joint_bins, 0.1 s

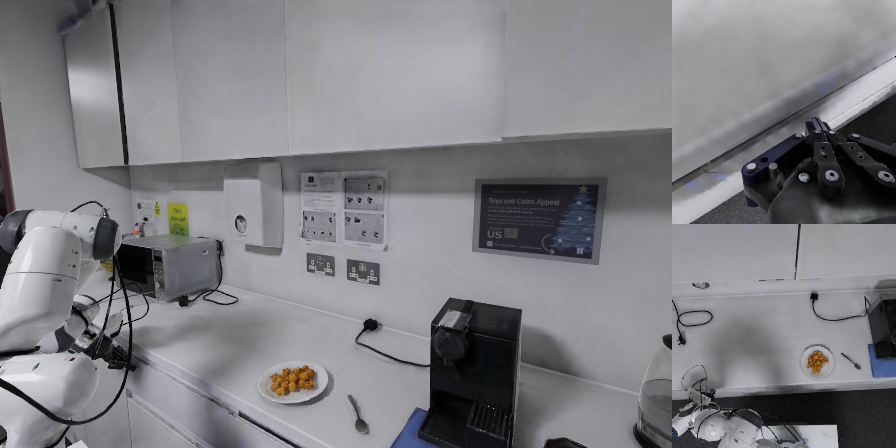R joints 42 30 24 -120 -69 121 -37, 356 432 -85, 60 -30 -74, -47 -88 -2, 0. Camera -102 -773 562, 80 58 -14, 58 -81 -1

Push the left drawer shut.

130 125 130 124 130 126 132 116
